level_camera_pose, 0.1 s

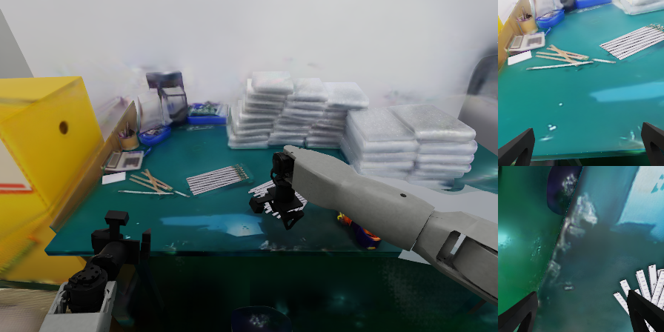R 104 575 533, 0 100 -1, -38 1 93, 75. L -320 535 446, -6 32 95, 99 15 1, 89. Base. Camera 692, 0 58 82, 100 0 0
R526644383500600499462501593075 L420634361494532595599515501089 B500500500

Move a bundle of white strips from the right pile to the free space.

R526644383500600499462501592075 B510500500
